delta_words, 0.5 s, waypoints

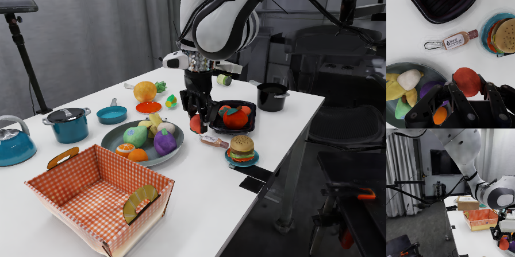R 6 361 652, -2 100 -1, 63 0 -77, 42. Camera 458, -1 49 87, 100 3 0

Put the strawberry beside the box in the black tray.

R right 99 up 27 away 183 ccw 6 close 40
